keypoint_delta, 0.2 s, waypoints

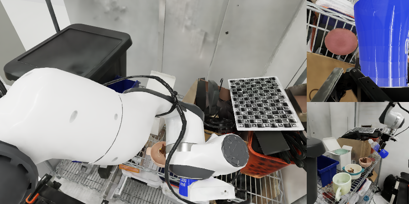R 143 668 322, -11 94 33, -99 -8 -10, 63. Camera 800, 1 70 71, 100 -2 0

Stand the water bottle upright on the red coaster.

R528526480463454570542462580
